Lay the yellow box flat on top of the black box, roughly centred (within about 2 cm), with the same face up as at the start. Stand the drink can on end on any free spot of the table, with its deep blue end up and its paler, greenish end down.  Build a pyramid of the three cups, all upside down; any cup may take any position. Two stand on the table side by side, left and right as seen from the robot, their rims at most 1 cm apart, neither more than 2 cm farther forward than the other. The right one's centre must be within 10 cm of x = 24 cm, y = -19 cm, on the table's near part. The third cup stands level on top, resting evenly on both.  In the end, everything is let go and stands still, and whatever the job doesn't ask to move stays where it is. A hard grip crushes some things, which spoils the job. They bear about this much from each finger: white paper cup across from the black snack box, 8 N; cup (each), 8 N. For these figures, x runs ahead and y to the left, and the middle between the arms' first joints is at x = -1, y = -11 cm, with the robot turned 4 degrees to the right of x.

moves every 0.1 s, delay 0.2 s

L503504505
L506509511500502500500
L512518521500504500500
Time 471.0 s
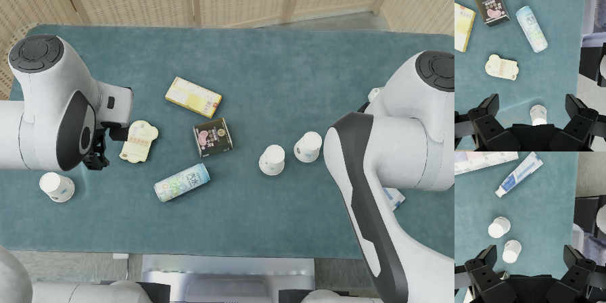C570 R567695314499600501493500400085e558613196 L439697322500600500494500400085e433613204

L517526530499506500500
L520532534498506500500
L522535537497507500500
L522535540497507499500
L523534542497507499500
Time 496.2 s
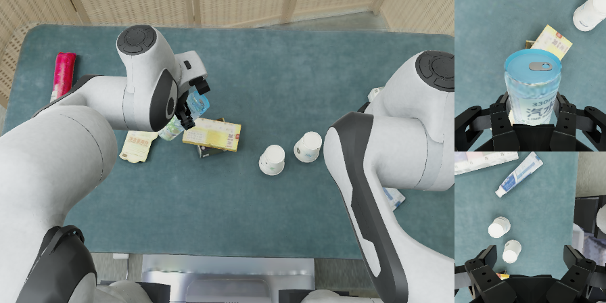C570 R567695314499600501493500400085e558613196 L476728354519598505541497409052e439606254

L501502551514498480490
L501501554514497480490
L500501557514497480490
L498503556513497480490
L497505555512498479490
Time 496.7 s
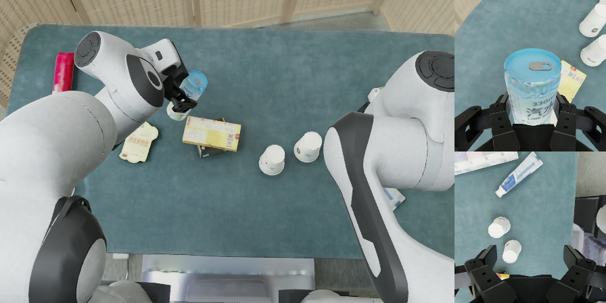C570 R567695314499600501493500400085e558613196 L478728368548586519541498409052e440608261

L496511555512498479490
L496517555512498479490
L496529549510498481490
L496538543508498484490
L497540536506498488490
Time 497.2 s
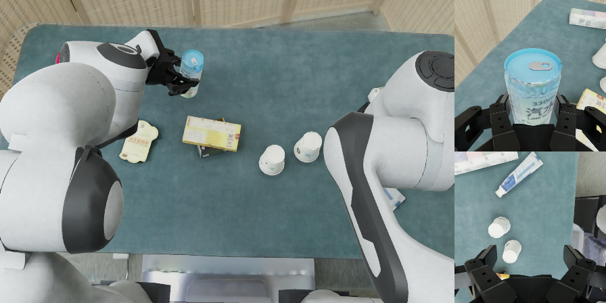C570 R567695314499600501493500400085e558613196 L479729382568567530541500409052e442613274

L498539528504497492490
L500534521503497494490
L501527516502498496490
L500519512501498497490
L499515510501498498490
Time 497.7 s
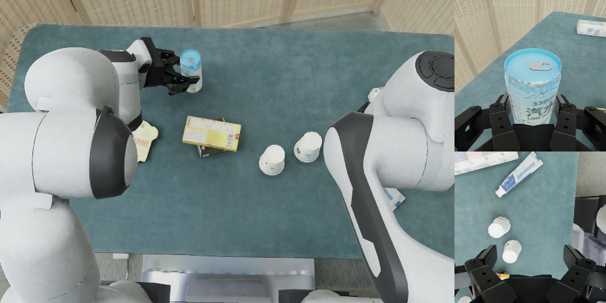C570 R567695314499600501493500400085e558613196 L479744393578552535541500409052e443624291

L498512509501497499490
L498510507
L498509506
L497510506
L497510506
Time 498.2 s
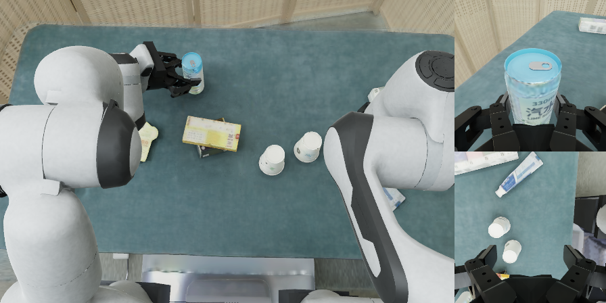C570 R567695314499600501493500400085e558613196 L480749394579551535541500409052e443628295

L497510506
L497510505
L498509505
L498507505
L498505506
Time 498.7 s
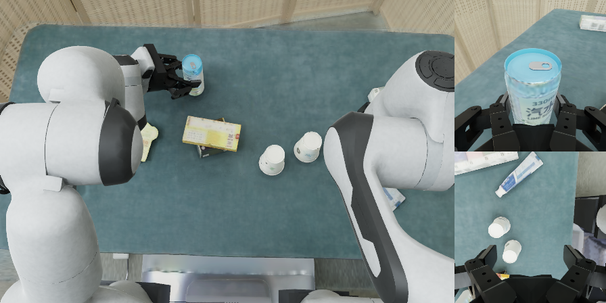C570 R567695314499600501493500400085e558613196 L480751394578551535541500409052e444629297

L498503506
L497503506
L497503505
L497503505
L498503504
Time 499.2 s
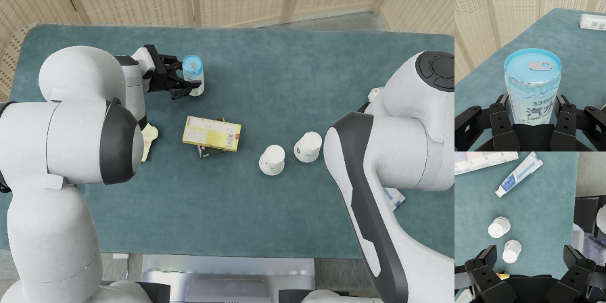C570 R567695314499600501493500400085e558613196 L480752394578551535541500409052e444629297

L499502503
hold
hold
hold
hold
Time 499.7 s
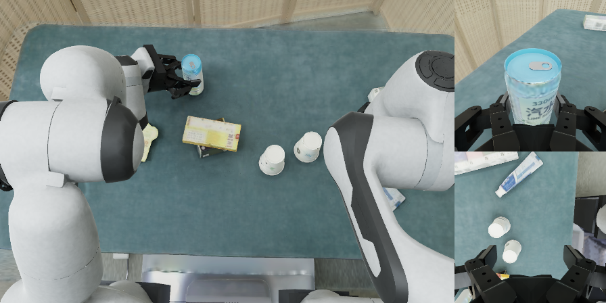C570 R567695314499600501493500400085e558613196 L479753396578550537543500410052e444630298

hold
L500500499500500500534
L500500499500500500534
L500500499500500500534
L499500498500500500527
L499502497499501500515
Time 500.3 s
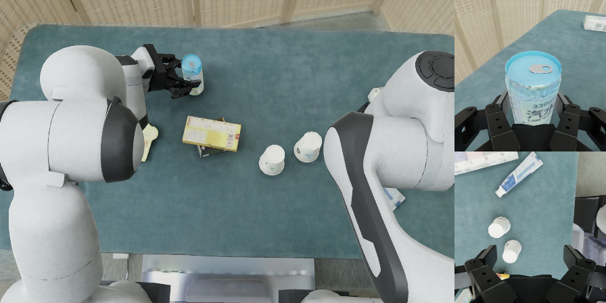C570 R567695314499600501493500400085e558613196 L479752396578550537543500410064e444630298

L499502496
L499502496
L499503496
L500503496
L500503496
L500502496
L500502497
L500501498
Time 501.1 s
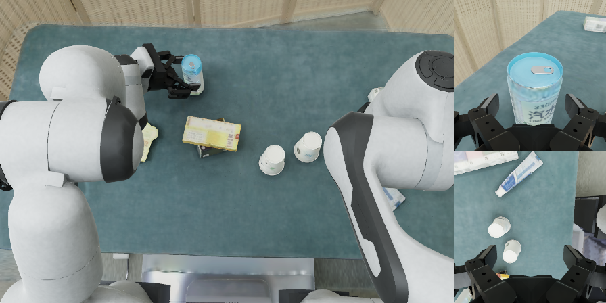C570 R567695314499600501493500400085e558613196 L479752396578550537543500410085e443630298

L495495496
L491489494
L478473489
L467457483
L458442476
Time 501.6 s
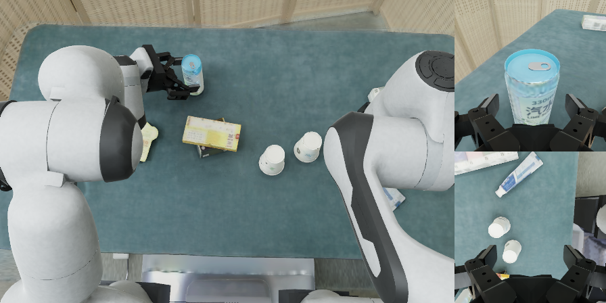C570 R567695314499600501493500400085e558613196 L478752395579550536541500409085e443629297

L455432470
L477441463499502501500
L501453457498506502500
L521467456497509503500
L535481459497511504500
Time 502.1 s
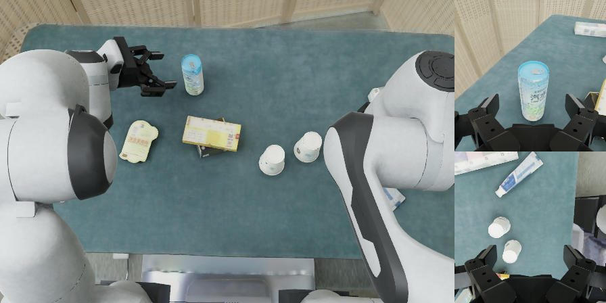C570 R567695314499600501493500400085e558613196 L464736389579551534539501408085e437620287

L541490464497511504500
L544495467497511505500
L532497477498507504500
L530497478498507505500
L529497477498507506500
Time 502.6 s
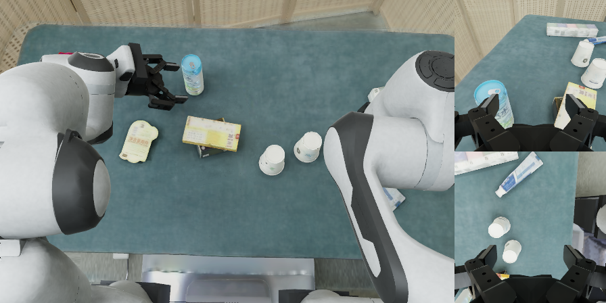C570 R567695314499600501493500400085e558613196 L476730374582554520524500403085e438614277

L533496474498508507500
L527495480499505506500
L529495479500506506500
L531496477500507507500
L534496474499508507500
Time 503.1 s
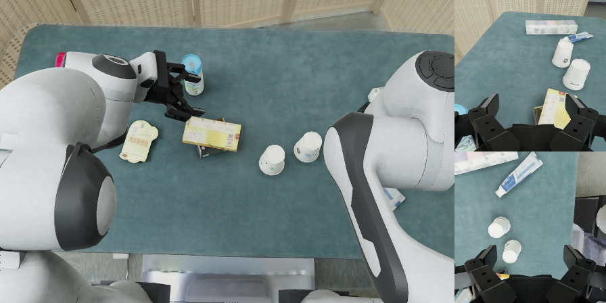C570 R567695314499600501493500400085e558613196 L488730365581557509511499401085e440612274

L527496481499505506500
L528496480500506506500
L529496479501507507500
L533497475501508508500
L527496481501506507500
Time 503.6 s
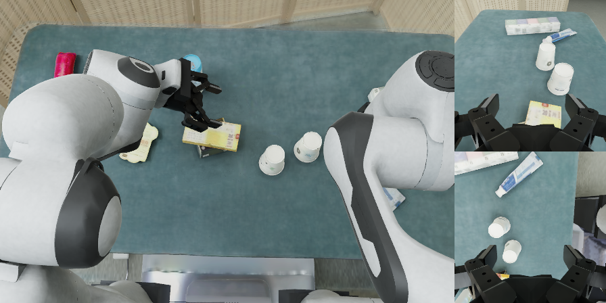C570 R567695314499600501493500400085e558613196 L499730356579561499499499400085e443611270

L529496480501506506500
L530496478501507506500
L533496476501508507500
L526496481501505506500
L528502482502505506500
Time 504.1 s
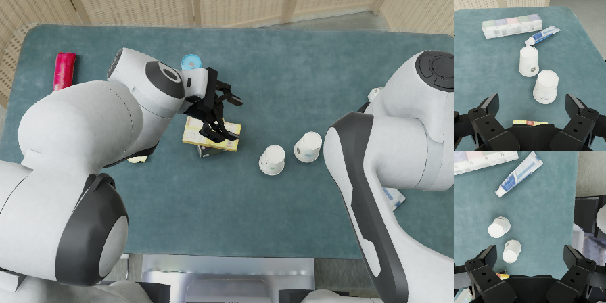C570 R567695314499600501493500400085e558613196 L510730348576564490487499401085e445611268

L528508482502505506500
L530513480502506507500
L525523486501504506500
L518529493501501505500
L510533500501499503500
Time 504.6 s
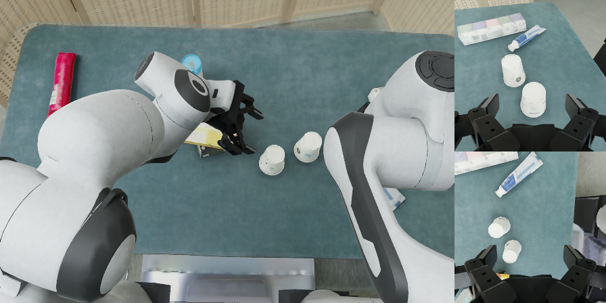C570 R567695314499600501493500400085e558613196 L522732338571568482475500403085e448611267

L506532505501498502500
L506527508501497501500
L508521511502497500500
L511516512503497499500
L511513512503497499500
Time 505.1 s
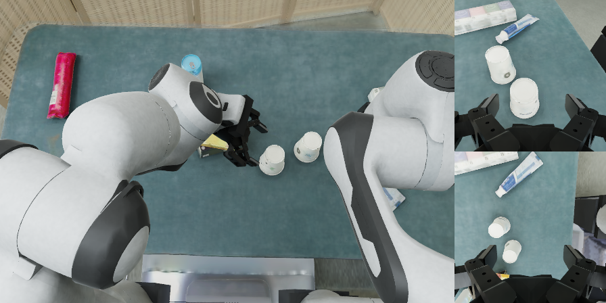C570 R567695314499600501493500400085e558613196 L524742334567571478472497404085e452613271

L511512512503496499500
L510512512503496500500
L510513512503496500500
L509510511503497500500
L509508511503497500500
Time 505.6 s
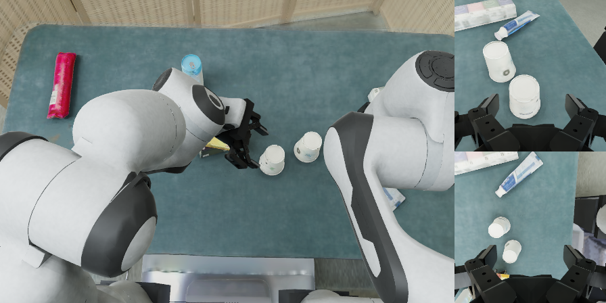C570 R567695314499600501493500400085e558613196 L525746334568571478472497404085e453614274

L508505512503497500500
L508504512503497500500
L508503511503497499500
L508503511503497499500
L507504509502497500500
